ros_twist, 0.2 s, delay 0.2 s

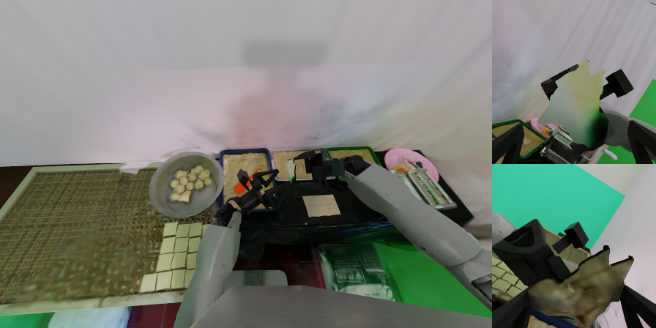R 430 -100 336, -18 98 10, 86 11 50, 75. L 415 -61 319, 43 -80 42, -84 -19 50, 89. Base. Head 0 56. Camera 160 59 785, 56 -2 -83, -1 -100 2

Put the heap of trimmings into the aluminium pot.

right_twist: {linear: {x: 0.000, y: 0.000, z: 0.000}, angular: {x: 0.00, y: 0.00, z: 0.00}}
right_gripper: {position: 0.072}
left_twist: {linear: {x: 0.028, y: -0.016, z: 0.011}, angular: {x: 0.04, y: -0.01, z: 0.02}}
left_gripper: {position: 0.089}
cmd_vel: {linear: {x: 0.000, y: 0.000}, angular: {z: 0.00}}
head: {pan: 0.00, tilt: 0.00}
